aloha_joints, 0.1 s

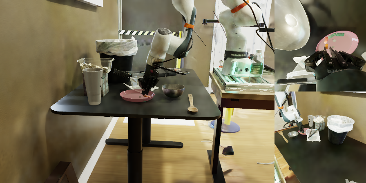R joints 40 38 -10 -123 -45 164 117, 501 274 29, 29 -17 -94, 65 76 6, 21. Camera 328 1552 388, 16 -95 -27, -99 -17 0
[0.702, 0.671, -0.180, -2.140, -0.792, 2.869, 2.039, 0.23]

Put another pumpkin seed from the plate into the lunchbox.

[0.611, 0.675, -0.089, -2.088, -0.634, 2.811, 2.016, 0.30]
